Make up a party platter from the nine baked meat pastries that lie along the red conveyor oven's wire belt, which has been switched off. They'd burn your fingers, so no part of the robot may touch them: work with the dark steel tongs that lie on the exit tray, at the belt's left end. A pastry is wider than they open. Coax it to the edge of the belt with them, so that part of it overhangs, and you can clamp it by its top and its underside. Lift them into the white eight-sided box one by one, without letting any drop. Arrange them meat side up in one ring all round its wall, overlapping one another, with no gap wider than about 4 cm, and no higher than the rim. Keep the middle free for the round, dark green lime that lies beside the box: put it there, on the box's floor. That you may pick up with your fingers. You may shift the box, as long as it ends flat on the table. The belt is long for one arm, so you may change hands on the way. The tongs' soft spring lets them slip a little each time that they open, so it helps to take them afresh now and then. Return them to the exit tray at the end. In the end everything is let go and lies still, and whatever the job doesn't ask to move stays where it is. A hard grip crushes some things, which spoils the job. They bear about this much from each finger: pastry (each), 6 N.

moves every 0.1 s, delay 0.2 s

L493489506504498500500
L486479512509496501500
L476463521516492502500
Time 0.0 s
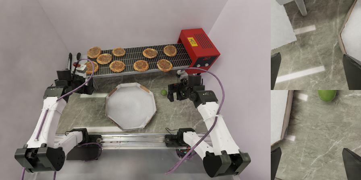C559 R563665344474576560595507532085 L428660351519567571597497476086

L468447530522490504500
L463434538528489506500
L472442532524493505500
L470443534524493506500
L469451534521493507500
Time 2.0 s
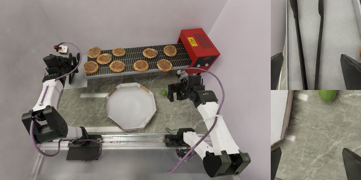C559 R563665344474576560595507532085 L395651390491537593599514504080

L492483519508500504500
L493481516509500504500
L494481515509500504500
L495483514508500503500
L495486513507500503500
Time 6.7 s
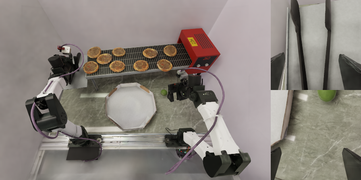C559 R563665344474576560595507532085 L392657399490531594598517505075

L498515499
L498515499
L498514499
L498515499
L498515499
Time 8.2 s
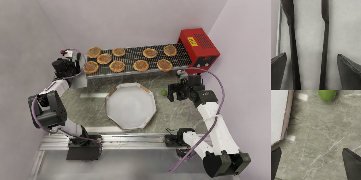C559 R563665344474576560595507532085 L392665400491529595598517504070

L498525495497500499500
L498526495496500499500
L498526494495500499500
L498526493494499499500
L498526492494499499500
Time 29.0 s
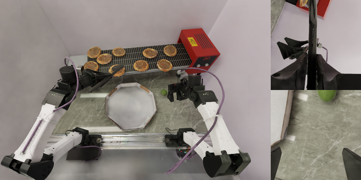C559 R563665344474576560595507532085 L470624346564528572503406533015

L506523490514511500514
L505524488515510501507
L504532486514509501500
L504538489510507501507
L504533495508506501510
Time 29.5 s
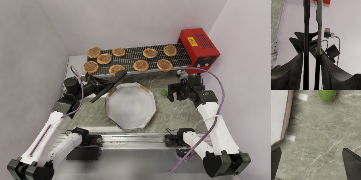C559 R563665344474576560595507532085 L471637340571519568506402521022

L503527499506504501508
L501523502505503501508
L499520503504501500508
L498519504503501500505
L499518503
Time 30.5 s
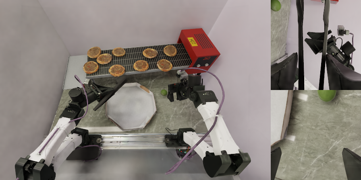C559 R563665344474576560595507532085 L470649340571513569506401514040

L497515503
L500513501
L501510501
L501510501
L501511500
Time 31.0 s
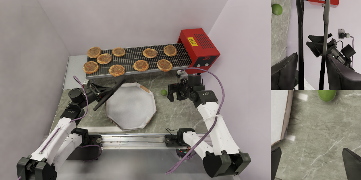C559 R563665344474576560595507532085 L469651341570513570505401513040

L501511500
L501510500
L501505500
hold
hold
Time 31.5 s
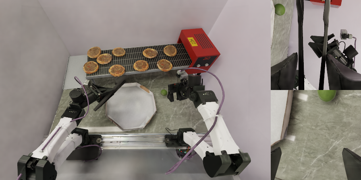C559 R563665344474576560595507532085 L469654341570515570506401515040

hold
hold
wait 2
L495502502500498500500
L490504505500495500500
L483504510500492500500
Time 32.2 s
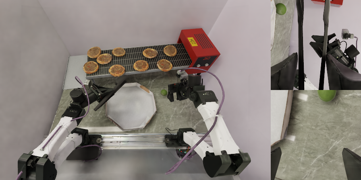C559 R563665344474576560595507532085 L469654342571515569506401514040

L479502513500490500500
L478499515501490500500
L480499515501490500500
L486499511501493500500
L490500509500495500500
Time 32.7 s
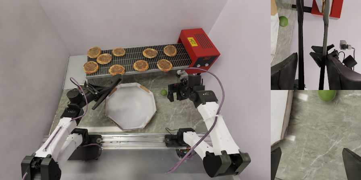C559 R563665344474576560595507532085 L461655346562514577505401515040

L494501506499496500500
L496502505499497500500
L498500503499498500495
L498498503499498500495
L498497503499498500487
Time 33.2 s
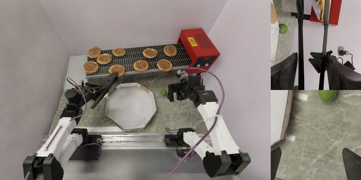C559 R563665344474576560595507532085 L459655347559514579504401514039

L498496503499498500490
L499495503499498500487
L499494503499498500493
L499493503499498500489
L499492503499498500493
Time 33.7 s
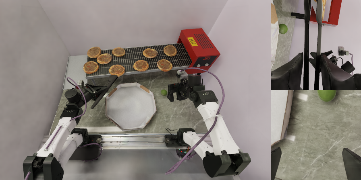C559 R563665344474576560595507532085 L459655347559514579504401514021

L499491503499498500495
L499490503499498500495
L499489503
L499488504499498500506
L499488504
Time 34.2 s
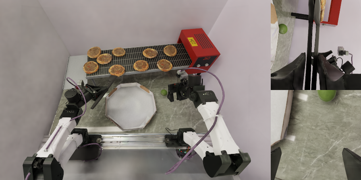C559 R563665344474576560595507532085 L459654347559514579504401514019

L499488504
L499482504
L499476504
L499469503
L499467503
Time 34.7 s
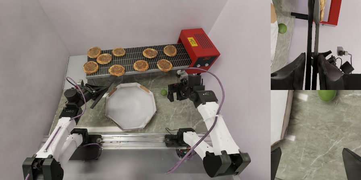C559 R563665344474576560595507532085 L459652348559515579504401515019

L499474502
L499482502
L499489502
L499490502
L499488503
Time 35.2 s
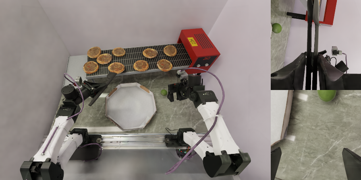C559 R563665344474576560595507532085 L459647348559516579504401516018

L499488503
L500491502
L500496501
hold
hold
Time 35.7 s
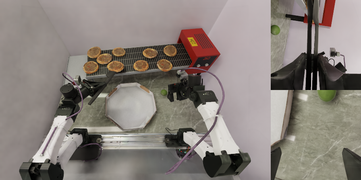C559 R563665344474576560595507532085 L458644349557515581504401515018

hold
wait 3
L506497491503504501500
L512494483505508501500
L519492471509514502500
L525492462511518502500
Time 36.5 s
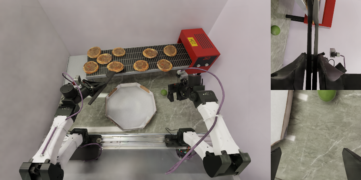C559 R563665344474576560595507532085 L459642347559513580505401513018

L528500458511522503500
L529511458510523504500
L528529463505523505500
L527539467503523506500
L522549477499520507500
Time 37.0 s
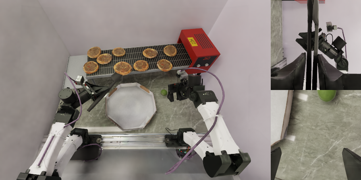C559 R563665344474576560595507532085 L468638334574504567507400498018

L517553485496516507500
L511543492497511505500
L506544498494507505500
L502544501493505505500
L501537500495504504500
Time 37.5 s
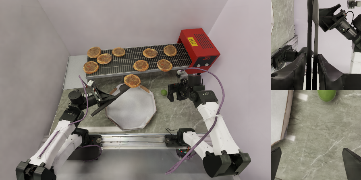C559 R563665344474576560595507532085 L473654330583514553513401505018

L496539504492502504500
L492541507490500504500
L492533506493500504500
L492533506493499504500
L495530504494500504500
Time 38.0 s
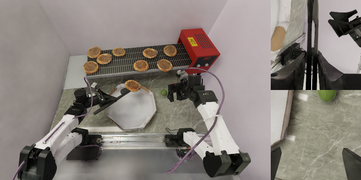C559 R563665344474576560595507532085 L472666335582525552518404519018

L495528504494500504500
L496528505495500505500
L497522505497501505500
L498518505498501505500
L498514506500501504500
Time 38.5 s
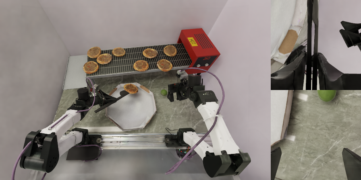C559 R563665344474576560595507532085 L471675338580534549522407529018

L499509506501501503500
L499508505501501503500
L499508505501501503500
L500507505501501503500
L500507504501501503500
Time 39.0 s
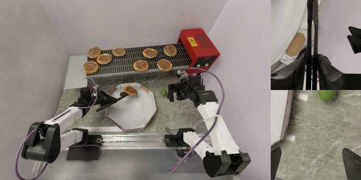C559 R563665344474576560595507532085 L471680340579539548525409533018

L500505502
L500502500502502501500
L500501499502502501500
L500501498502502500500
L501501498
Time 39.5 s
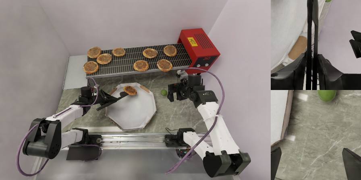C559 R563665344474576560595507532085 L471681341577541548527410534018

L501501498
L501501497
L501500497
L501500497
L501501497
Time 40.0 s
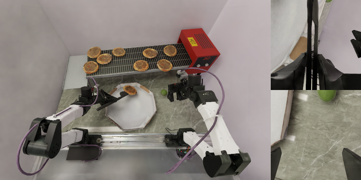C559 R563665344474576560595507532085 L471681342577541549528409532018

L501501497
L500501497
L500502498
L500502498
L500502498
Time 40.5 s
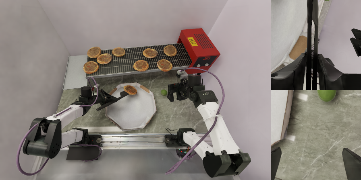C559 R563665344474576560595507532085 L471681341578540548527409531018

L500502498
L499506500
L498510501
L498513502
L497513503
L497510503501500500514
L497508504502500500513
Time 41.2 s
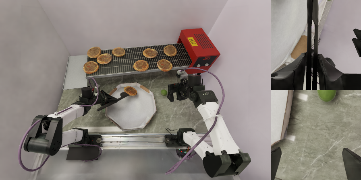C559 R563665344474576560595507532085 L471684341578541546527410533018

L496508501502500500510
L495509499
L492509495
L490509493
L488509490
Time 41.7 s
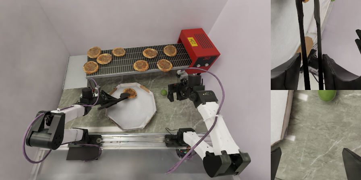C559 R563665344474576560595507532085 L470686341579540547527409532031

L487508488
L486504486
L485502484
L484500481
L483501477
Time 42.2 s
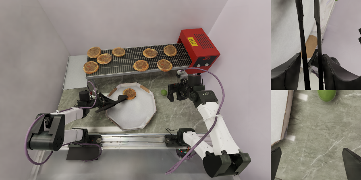C559 R563665344474576560595507532085 L465688338578539549527408530031

L485495476498501498495
L487490476499502496495
L497479478499502494487
L505469481499502492490
L516456484496499493485
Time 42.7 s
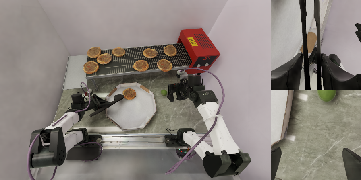C559 R563665344474576560595507532085 L459683333578534553525406523024

L523445489492495494491
L521437497489489494486
L512434508488482495487
L498441518487474495487
L491448523486471495490
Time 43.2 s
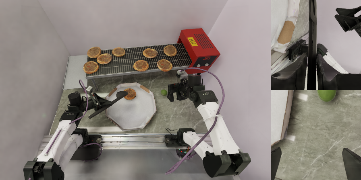C559 R563665344474576560595507532085 L468659328581523554518403514015

L484453527487469495490
L480454530490468495490
L474456533492467495490
L472459536493468496490
L468463540493467496490
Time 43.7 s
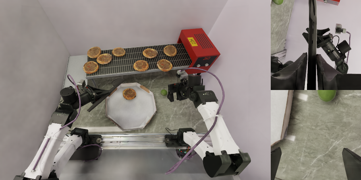C559 R563665344474576560595507532085 L465638335565522573505403524014

L466466542494468497490
L465472542494469498490
L464474541495470498490
L468480534496475499490
L468483534496475500490
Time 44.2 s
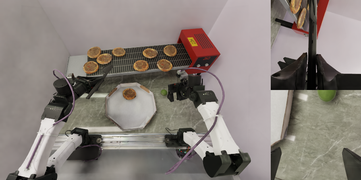C559 R563665344474576560595507532085 L456625348541524588494404529014

L465484536497475500490
L467485533497476500490
L464487536498476501490
L463490537497476502490
L464490534498477502490
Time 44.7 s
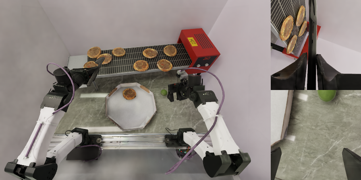C559 R563665344474576560595507532085 L450623361522530593489406533014

L463491535498477502490
L463495536497477503490
L463496535497478503490
L464497532497479503490
L467497526498481503490
